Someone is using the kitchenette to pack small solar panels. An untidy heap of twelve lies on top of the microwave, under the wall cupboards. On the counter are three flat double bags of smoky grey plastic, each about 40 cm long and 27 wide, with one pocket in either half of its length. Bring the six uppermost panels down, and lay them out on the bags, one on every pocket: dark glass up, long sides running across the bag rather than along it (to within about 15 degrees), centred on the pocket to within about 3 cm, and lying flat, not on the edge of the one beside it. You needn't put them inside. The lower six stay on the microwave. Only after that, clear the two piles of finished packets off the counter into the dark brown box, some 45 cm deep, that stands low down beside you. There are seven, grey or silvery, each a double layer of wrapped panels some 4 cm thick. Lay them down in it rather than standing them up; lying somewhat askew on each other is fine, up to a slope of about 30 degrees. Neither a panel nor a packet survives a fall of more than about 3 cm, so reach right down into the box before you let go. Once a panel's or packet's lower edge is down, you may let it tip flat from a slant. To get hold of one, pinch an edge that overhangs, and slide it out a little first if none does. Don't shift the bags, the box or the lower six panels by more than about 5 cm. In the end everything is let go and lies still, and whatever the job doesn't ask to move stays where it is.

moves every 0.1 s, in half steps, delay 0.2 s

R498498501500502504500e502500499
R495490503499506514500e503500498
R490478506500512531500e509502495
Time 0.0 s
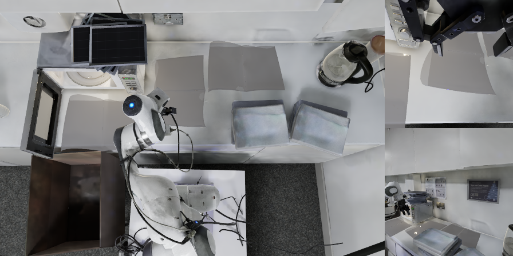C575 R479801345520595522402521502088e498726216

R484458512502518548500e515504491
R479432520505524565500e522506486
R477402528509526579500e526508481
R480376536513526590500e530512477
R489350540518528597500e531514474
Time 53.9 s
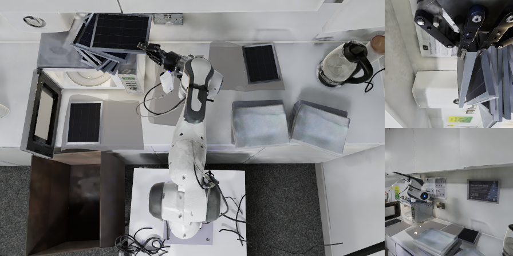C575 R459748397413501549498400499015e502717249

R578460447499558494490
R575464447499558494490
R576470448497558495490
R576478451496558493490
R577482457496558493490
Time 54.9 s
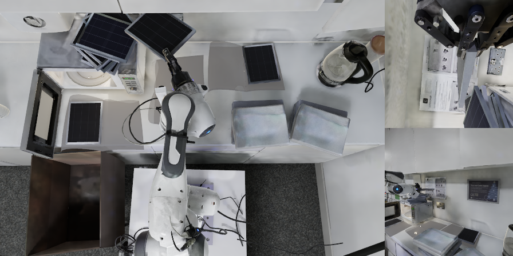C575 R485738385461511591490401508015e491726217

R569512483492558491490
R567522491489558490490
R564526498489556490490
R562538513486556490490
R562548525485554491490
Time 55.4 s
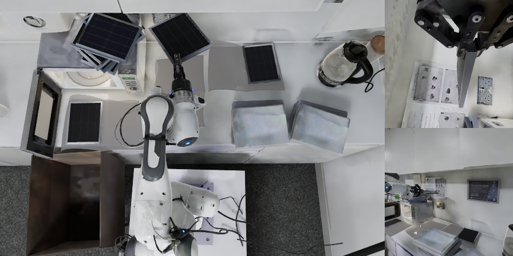C575 R496743383493519598488402518015e484728216

R548532524489542493490
R543536532490536495490
R543538535490534495490
R541534531491532494490
R542542533491530494490
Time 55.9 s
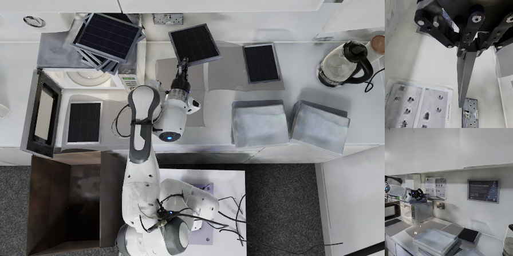C575 R504756386517529594491405531015e478726227

R540546534490528495490
R538538531491524494490
R539538532491522494490
R539540537493520493490
R538530535495518491490e471508572
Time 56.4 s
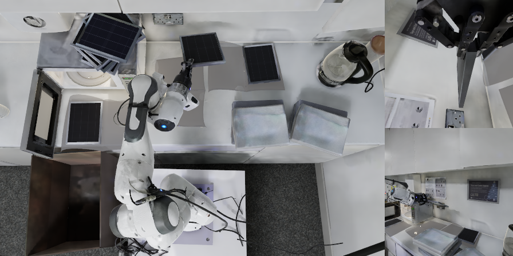C575 R509770392528538588495409541015e471724241

R541534536494514490490
R540536539494512490490
R536528536495510491490
R540530539495508491490
R542532542495506491490
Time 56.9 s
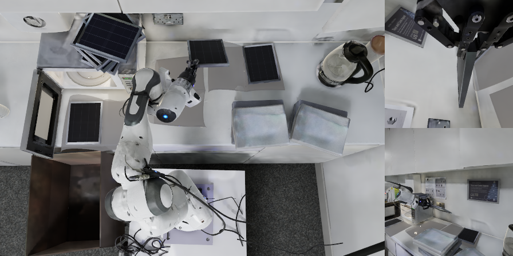C575 R516784398534545582499412548015e466726254

R541526540496504490490
R549526541497504488490
R551528541497504488490e443552568
R548522536499506487490e450550564
R552526538498504485490
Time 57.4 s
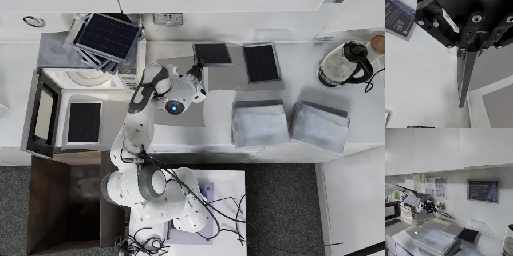C575 R523796404533551579501416554015e461730265

R553524540498502485490
R554522537498502485490
R542506530499502484490
R537500526499502484490
R532496525501500486490
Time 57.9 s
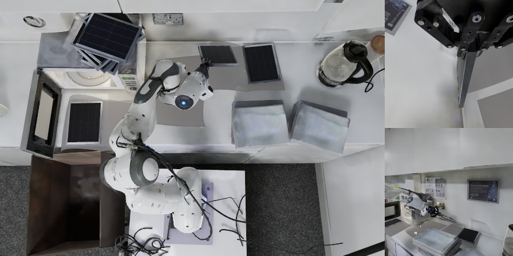C575 R531807410533555577502418558015e456736276

R532496525501500486490
R533494522501500486490
R531492521502502485490
R529490520502502485490
R526488519502502485490
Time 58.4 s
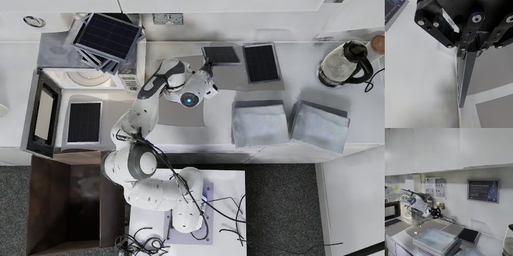C575 R535811412532557576501420560015e455739282

R523488519501502486490
R523490519502502487490
R522486517502502487490
R518482515503502486490
R516480511503502486490
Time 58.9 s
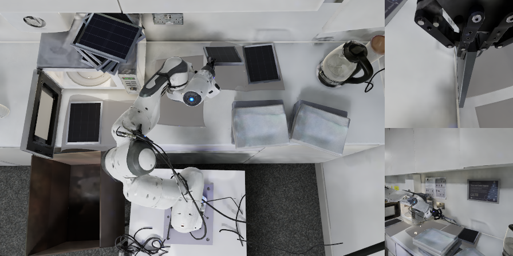C575 R538813414532557575500420560015e454741285

R512478512503502486490
R512478512503502486490
R512478512503502486490
R512480509503502489490
R511486503502502492490
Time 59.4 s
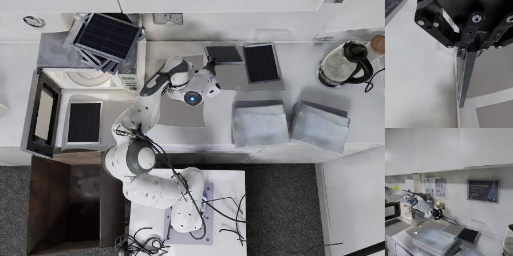C575 R538813415533556576499420560015e454742286

R509492499501502494490
R505496497
hold
hold
hold
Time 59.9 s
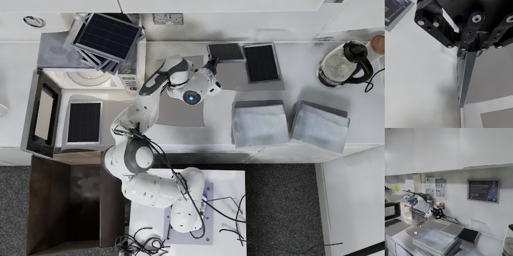C575 R540811415536554576495420559015e453744287

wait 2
R502516503500502500490
R507534507
R507542507
R509542506
R505532509
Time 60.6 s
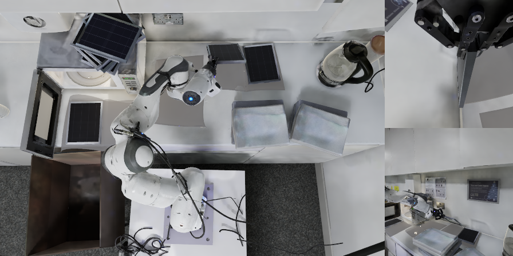C575 R540813415536554576496419559015e452745288

R503522508
R501512509
R500506507
R500500507
R500498507
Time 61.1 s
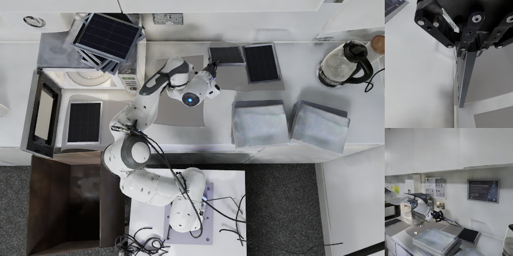C575 R541819415538554575496420559015e450749291

R500500507501496502519
R500502507501498502519
R500502504501498502518
R501506502498498501509
R502526492498498501509
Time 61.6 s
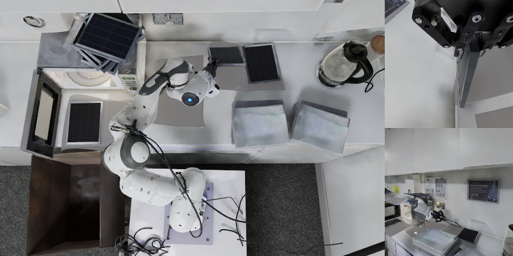C575 R541818416538553576496419559028e449750291

R503546482498498501508
R505566474498498501516
R504580469497496502508
R506590464496496500506
R506594464
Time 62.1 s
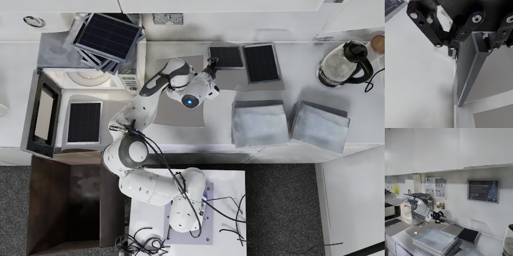C575 R541822415538552576497418558047e448753292

R507594465
R507594470
R509568457
R510540444
R510518433
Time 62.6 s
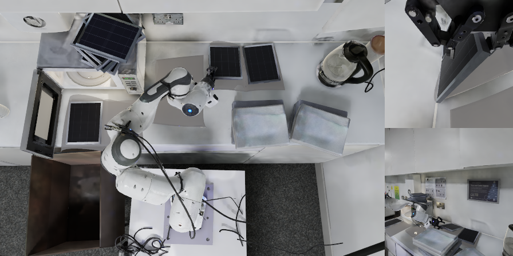C575 R541837410538553576496419559050e442763293

R503506425e464518449
R495478428e469496439
R494456433
R492430441
R492420446499496506500
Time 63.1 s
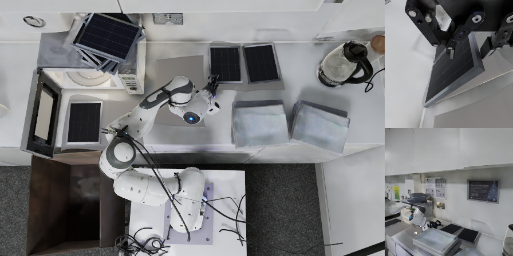C575 R543840402540553575495420559050e438767289

R485408441496496509483
R479398435494498513483
R474392431493498516487
R470396429493498519500
R475450440491498520500
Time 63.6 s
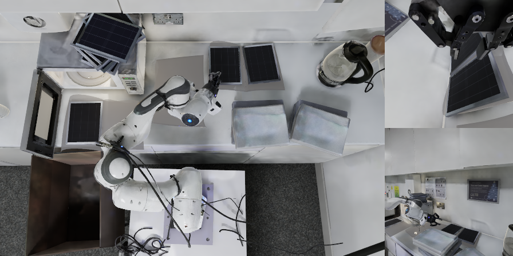C575 R543816397542548577490418557035e437759278

R483504454490498518500
R491544466489500516500
R497552472488500512500
R498544473489500509500
R497542476489500509500
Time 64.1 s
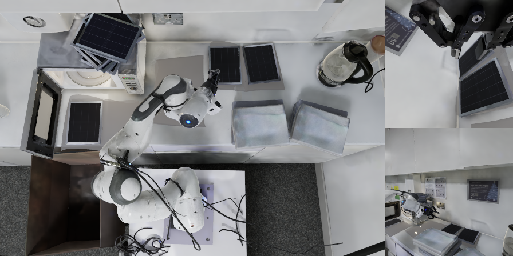C575 R540801392539549578493417555034e445743264

R493536481491500508500
R493524488495498508500
R494512494
R497504499
hold
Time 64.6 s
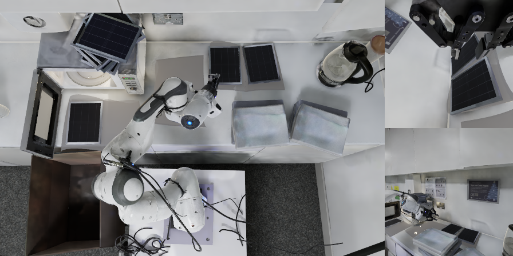C575 R540806388538554575496420559034e446741263

R499494503
R499494503
R501494502
R501496502
hold
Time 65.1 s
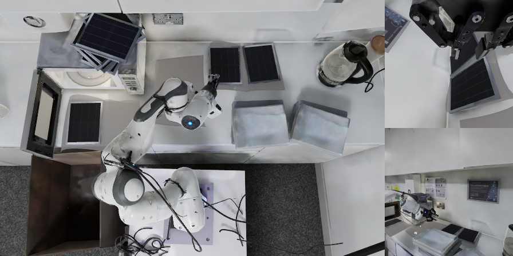C575 R539807388537554576496420559034e446741263

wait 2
R490492506502496499500e498502497
R459476525505484504500e506492482
R413448549508466509500e519476462
R362416569512444516500e539460441
R317384577518426522500e561444427
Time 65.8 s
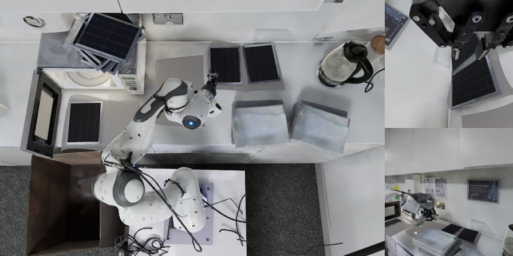C575 R536805390532554578496419558034e447740261

R288362568521414527500e587428420
R276350549523404530500e614418425
R279346523523400530500e634414439
R299350497525400529500e647416456
R324360474525404529500e652424476
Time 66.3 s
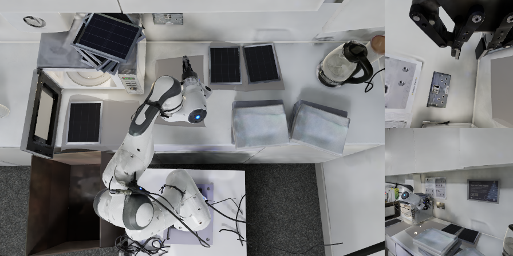C575 R498781400481545587483411542034e456733246

R354378461524410527500e647434494
R386400455522420524500e634444511
R415424458520432521500e616456525
R441444469517448516500e592468530
R463464485514464510500e566478530
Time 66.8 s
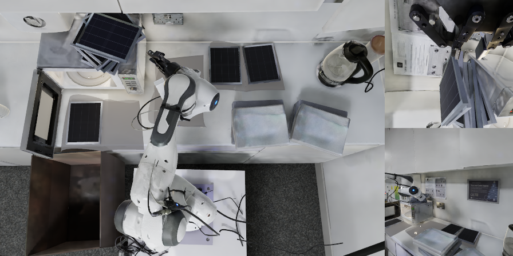C575 R466756391427525563482403518034e478723237

R479480501509480504500e540486527
R490488511506490501500
R495492515504494500500
R498492513504496500500
R499492514
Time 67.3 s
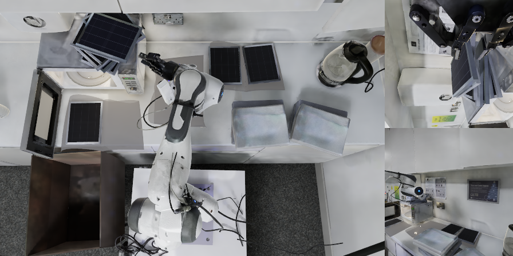C575 R460751386415518549486402511034e487719239

R502492515
R501494513
R502498511
R500500507
hold
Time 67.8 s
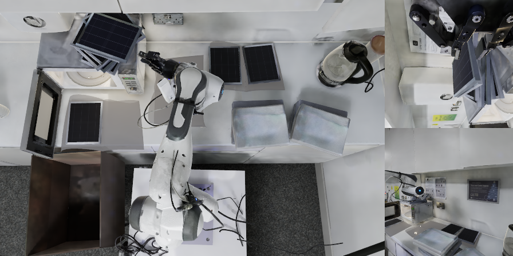C575 R460750387414517549486401509034e488719240

hold
hold
hold
hold
hold
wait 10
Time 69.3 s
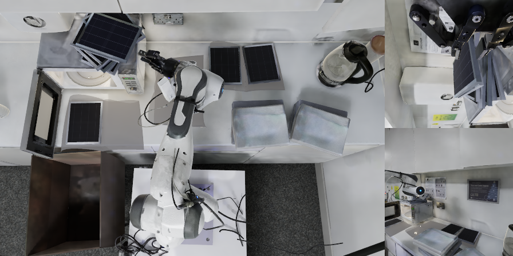C575 R459750388414517548485401508034e489718242

hold
R488526507506496510500
R474550516511490521500
R474546516511490521500
R462554530512488523500
R451550539513488525500
R457534536511492521500
R453520538508494514500
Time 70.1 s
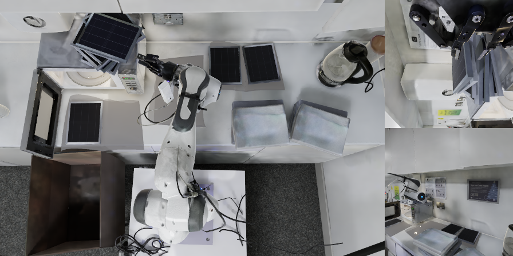C575 R456757388411508544493400504034e492717246

R450502538505498509500
R445488541506500506500
R442484543505502504500
R451488542505502504500
R461492540
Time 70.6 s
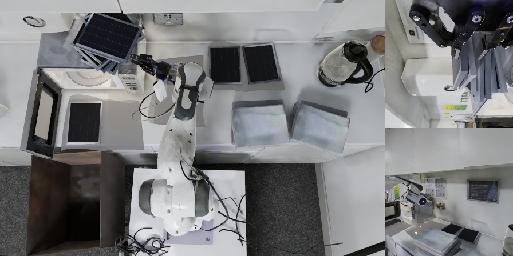C575 R447762392409502541499400502034e495717254

R478496537502504503500
R488498533502504503500
R493496530502504503500
R493496528504504502500
R492496526504504502500
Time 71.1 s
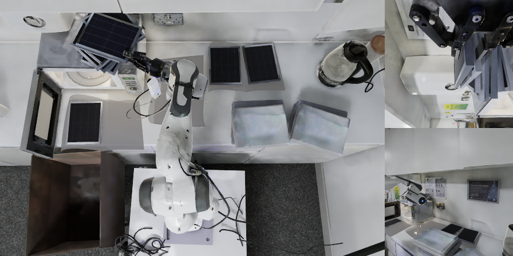C575 R442761394408501540499400501034e495717256

R494496525504504502500
R494496520502504503467
R495498515501502502467
R498500508501502502470
R499500503500500500480
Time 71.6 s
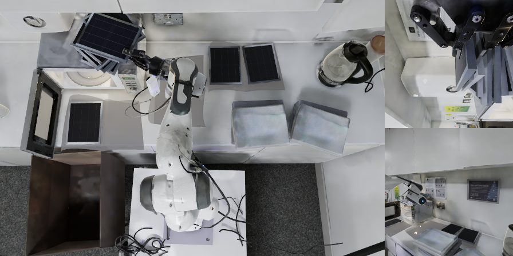C575 R441761396409500541500400500025e496717258

R500498500500500500486
R502498499500500500486
R502498499500500500486
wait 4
R502486499
R502474499
R509454495
R515434491
R514440489
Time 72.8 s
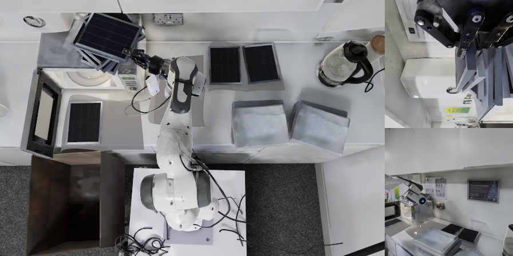C575 R441760398409499542500400500015e496717259

R513454487
R508468486
R506478487
R506482487
R507482489
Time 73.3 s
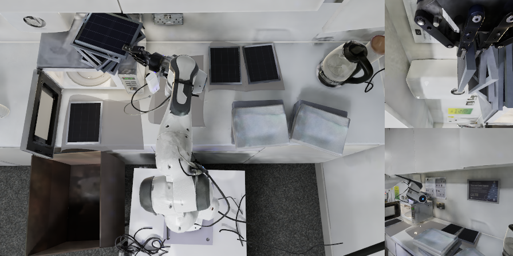C575 R442755398409499542501400499015e495717257

R507482489
R504486491
R502490492
R501496494
hold
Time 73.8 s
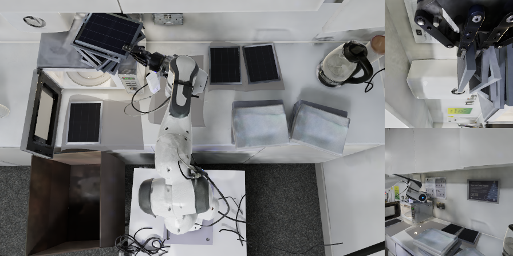C575 R443753397409500542500400500015e495717255

hold
R500504500
R500506500
R498506501
R498506501
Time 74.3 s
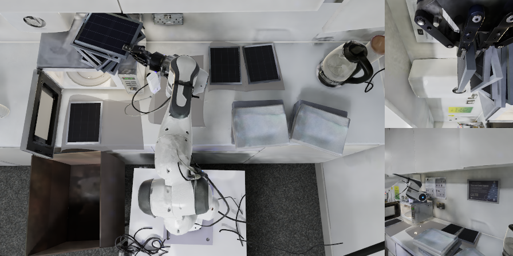C575 R443752396409500542500400500015e495717255

R498504501
hold
hold
hold
hold
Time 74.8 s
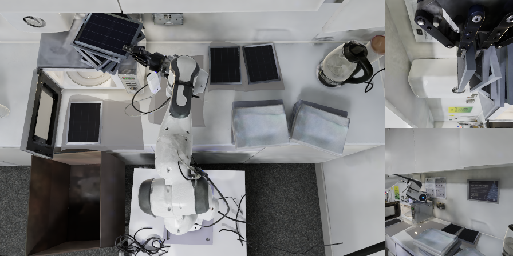C575 R443753396409500541501400500015e495717255

hold
R486494473
R473486449503500498490
R468484437
R460478419502502496490
R456474410501504497490
R463476417499506498490
R464478414498508497490
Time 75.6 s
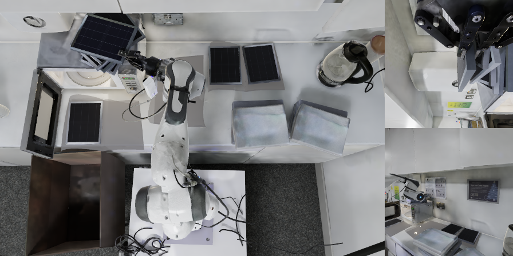C575 R438751389408501539499400499015e492717249

R465480413498510497490
R471482426498512497490
R469484423498514497490
R469484420498516497490
R475486429498516497490
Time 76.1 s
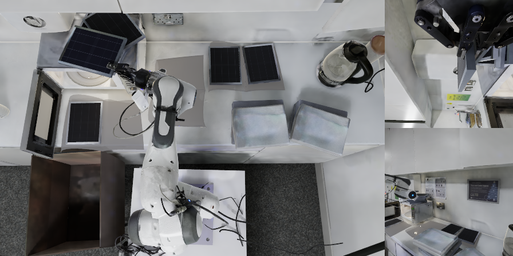C575 R430748374407503538496400499015e487721232

R473486425498516497490
R471486422497518495490
R476488430498518497490
R474488427498518497490
R473490422498520497490
